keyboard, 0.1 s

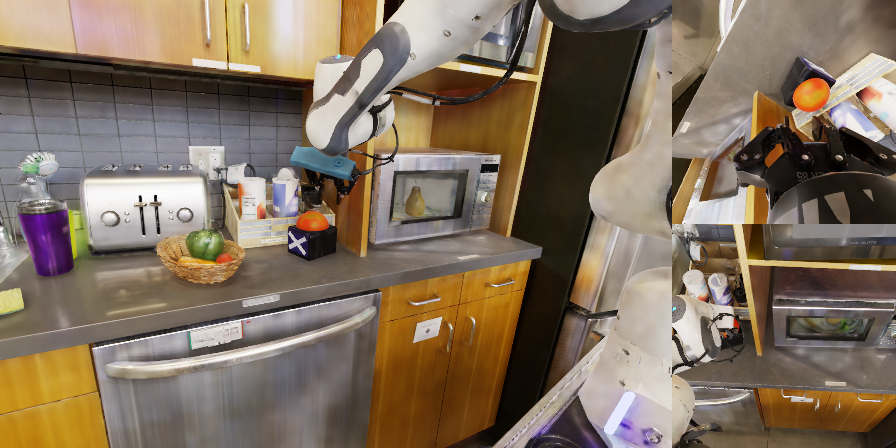R -6 180 861, 0 87 49, -94 -17 30, 44. Camera 349, 1 28 96, 100 -5 0

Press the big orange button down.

> a5 w4 x1
